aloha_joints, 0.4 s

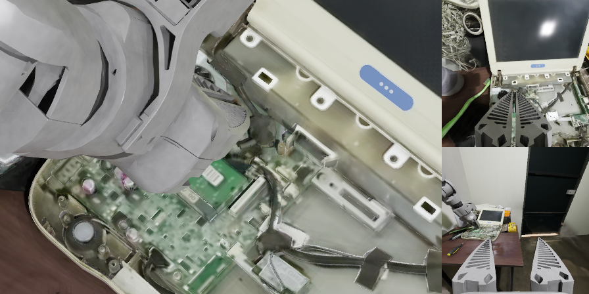R joints -143 4 9 -168 4 -24 7, 361 -263 213, 94 0 -34, 1 -100 3, 119. L joints -31 -25 -164 -50 157 27 -2, 715 64 31, 44 -6 -90, -14 -99 0, 5. Camera 447 -143 804, 30 23 -93, 60 -80 -1
[-0.546, -0.442, -2.866, -0.877, 2.740, 0.471, -0.037, 0.04, -2.501, 0.063, 0.163, -2.924, 0.067, -0.413, 0.114, 0.99]

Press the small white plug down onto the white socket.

[-0.553, -0.443, -2.871, -0.883, 2.751, 0.464, -0.042, 0.04, -2.501, 0.063, 0.163, -2.924, 0.067, -0.413, 0.114, 0.99]
